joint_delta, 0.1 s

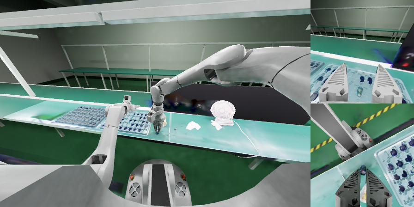R joints 19 -7 -130 -73 29 -4 59, 271 2 36, 0 0 -100, 64 77 0, 22. L joints 67 0 -1 -101 0 55 -1, 513 237 111, 89 0 -46, 1 -100 1, 119. Base. Camera -237 25 570, 87 -1 -50, -1 -100 0

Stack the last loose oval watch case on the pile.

R500500500500502499500515 B500500500
